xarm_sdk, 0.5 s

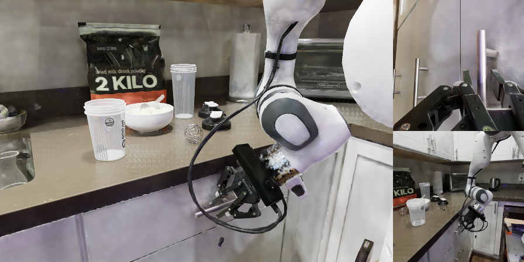R 428 -60 -123, 50 50 -71, 81 2 59, 30. Camera -47 286 268, 82 -49 -31, -51 -86 0
arm.set_servo_cartesian([428.4, -59.7, -122.7, 140.2, -23.3, 109.9])
arm.set_gripper_position(291)

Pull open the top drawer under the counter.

arm.set_servo_cartesian([429.4, -58.6, -121.6, 140.5, -23.8, 109.8])
arm.set_gripper_position(3)
